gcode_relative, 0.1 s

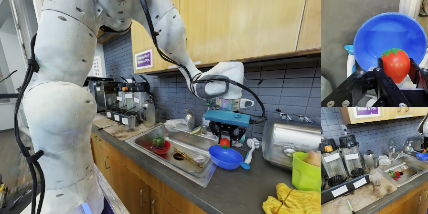R 505 -280 103, 16 0 -99, -1 100 0, 41. Camera -32 -372 367, 73 66 -19, 66 -75 -2

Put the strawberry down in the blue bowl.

G91 G1 X-0.1 Y-0.2 Z-1.7 A0.0 B0.0 C0.0 S0.6
